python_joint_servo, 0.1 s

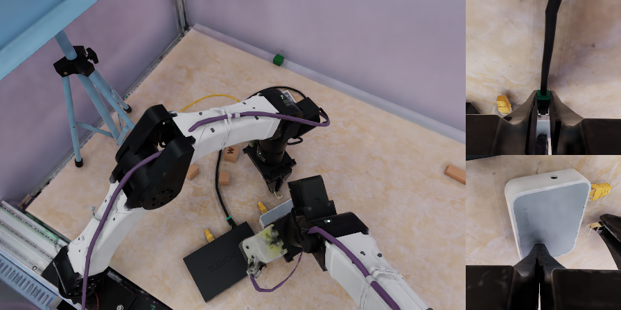R joints 44 112 75 -33 -7 -105, 329 -6 36, 14 33 -93, 47 80 36, 0. L joints -26 135 114 -69 -1 -85, 391 78 24, -2 2 -100, 86 -51 -3, 12. Camera 65 -2 762, 41 24 -88, 50 -86 0
right.servo_j([0.764, 1.950, 1.311, -0.580, -0.123, -1.833])
right.gripper.move(0.000)
left.servo_j([-0.457, 2.359, 1.985, -1.210, -0.013, -1.489])
left.gripper.move(0.012)

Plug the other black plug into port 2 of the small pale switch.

right.servo_j([0.763, 1.967, 1.296, -0.566, -0.142, -1.833])
left.servo_j([-0.482, 2.360, 1.966, -1.200, -0.012, -1.509])
left.gripper.move(0.000)
